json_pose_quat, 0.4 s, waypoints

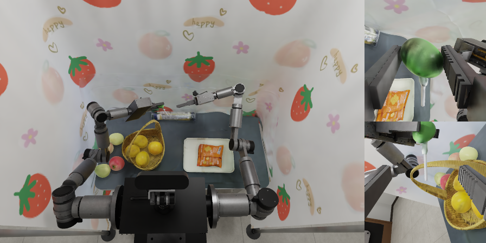R 481 -60 354, -17 95 -25, 50 -14 -85, 56. L 489 42 347, 47 -75 -47, -2 -53 85, 32. Camera -94 -43 1296, 46 -3 -89, -2 -100 2
{"right": {"position": [0.481, -0.060, 0.354], "rotation": [0.604, -0.748, -0.258, -0.095], "gripper": 0.056}, "left": {"position": [0.489, 0.042, 0.347], "rotation": [0.470, 0.849, 0.109, 0.214], "gripper": 0.032}}

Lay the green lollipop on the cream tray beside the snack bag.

{"right": {"rotation": [0.604, -0.748, -0.258, -0.096], "gripper": 0.041}, "left": {"gripper": 0.026}}
